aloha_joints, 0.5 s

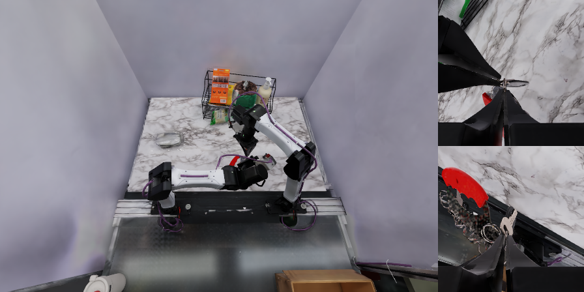R joints 40 107 109 -91 -8 6, 222 -86 193, -10 11 -99, 55 -82 -15, 3. L joints -83 95 73 -18 -47 3, 182 -92 201, 80 -43 -43, -60 -61 -51, 1. Camera -162 59 956, 49 -1 -87, -1 -100 1
[-1.441, 1.657, 1.282, -0.309, -0.823, 0.054, 0.02, 0.696, 1.873, 1.898, -1.587, -0.135, 0.105, 0.04]

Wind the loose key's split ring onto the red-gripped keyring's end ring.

[-1.440, 1.663, 1.285, -0.326, -0.810, 0.054, 0.00, 0.697, 1.862, 1.907, -1.581, -0.136, 0.123, 0.00]
